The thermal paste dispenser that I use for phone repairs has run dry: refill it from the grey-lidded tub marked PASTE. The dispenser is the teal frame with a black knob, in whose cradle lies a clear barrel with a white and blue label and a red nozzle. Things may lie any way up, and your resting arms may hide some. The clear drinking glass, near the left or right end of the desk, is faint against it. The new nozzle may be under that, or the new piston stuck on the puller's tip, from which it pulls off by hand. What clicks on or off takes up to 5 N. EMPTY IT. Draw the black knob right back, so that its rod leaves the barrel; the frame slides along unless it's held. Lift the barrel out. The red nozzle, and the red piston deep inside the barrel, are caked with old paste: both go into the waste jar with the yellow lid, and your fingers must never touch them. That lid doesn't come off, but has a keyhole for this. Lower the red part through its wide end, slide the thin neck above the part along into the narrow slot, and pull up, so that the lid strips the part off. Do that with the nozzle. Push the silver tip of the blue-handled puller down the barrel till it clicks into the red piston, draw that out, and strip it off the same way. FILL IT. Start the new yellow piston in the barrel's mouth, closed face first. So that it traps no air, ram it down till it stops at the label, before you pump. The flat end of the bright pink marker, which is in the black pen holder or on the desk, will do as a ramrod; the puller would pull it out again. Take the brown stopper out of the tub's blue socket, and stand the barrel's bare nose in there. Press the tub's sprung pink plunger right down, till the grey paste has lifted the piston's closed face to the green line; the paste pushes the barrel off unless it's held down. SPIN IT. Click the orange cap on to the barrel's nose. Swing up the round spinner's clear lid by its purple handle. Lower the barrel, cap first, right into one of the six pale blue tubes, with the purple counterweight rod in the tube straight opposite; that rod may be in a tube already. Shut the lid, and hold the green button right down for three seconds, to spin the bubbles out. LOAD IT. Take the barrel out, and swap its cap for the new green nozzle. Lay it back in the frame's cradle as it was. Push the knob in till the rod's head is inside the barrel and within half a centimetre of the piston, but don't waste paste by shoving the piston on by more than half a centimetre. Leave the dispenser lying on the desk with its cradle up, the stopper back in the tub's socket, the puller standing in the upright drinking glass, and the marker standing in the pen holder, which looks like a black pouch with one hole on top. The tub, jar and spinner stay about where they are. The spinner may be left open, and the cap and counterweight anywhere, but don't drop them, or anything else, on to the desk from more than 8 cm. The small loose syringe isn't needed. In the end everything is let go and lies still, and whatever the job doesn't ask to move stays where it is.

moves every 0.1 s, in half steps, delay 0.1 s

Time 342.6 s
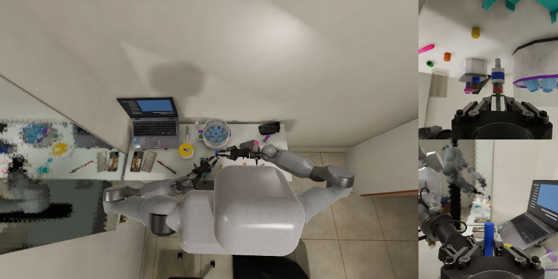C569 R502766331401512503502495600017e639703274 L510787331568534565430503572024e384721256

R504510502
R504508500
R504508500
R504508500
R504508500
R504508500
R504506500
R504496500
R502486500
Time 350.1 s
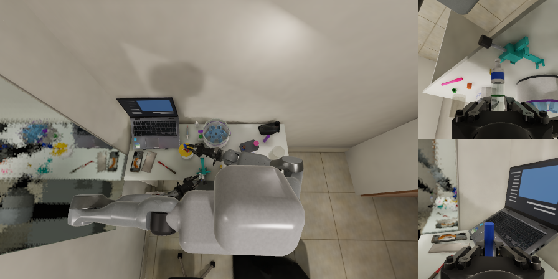C569 R451782350405511529529496596017e604731294 L484788299565553555433505574024e371689246

R475496510
R475494510
R483488507
R494482504
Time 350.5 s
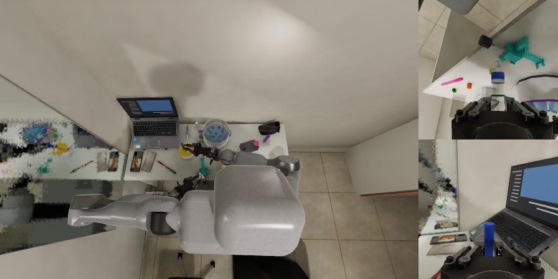C569 R446783351405511529529496596016e600732295 L484788299565553555433505574024e371689246

R500474504
R500468504
R502452502
R500432504
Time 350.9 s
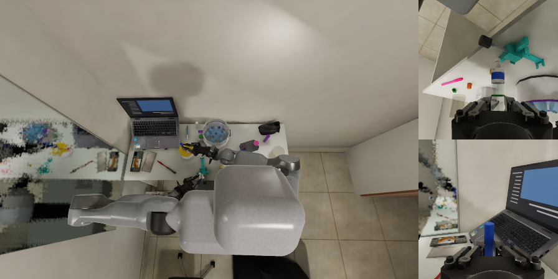C569 R446780351405512529529496596016e600731296 L484788299565553555433505574024e371689246

R500448504
R495456508504500506490
R493462511504500506490
R495466510504500506490
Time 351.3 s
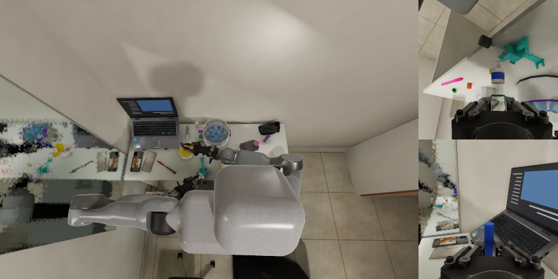C569 R447777350405514529529497596017e603729297 L484788299565553555433505574024e371689246

R495466510506500506490
R493466509506500506490
R493470507
R496480504
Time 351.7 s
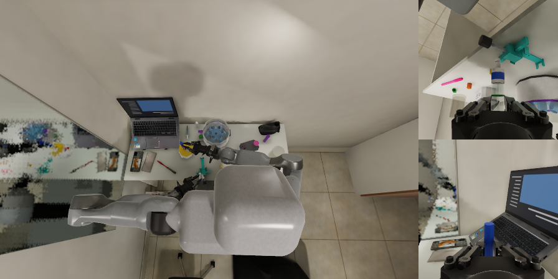C569 R447775351405513529529496596017e603729297 L484788299565553555433505574024e371689246

R496490500
R498496500
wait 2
R502500500
R504502498
R508508497
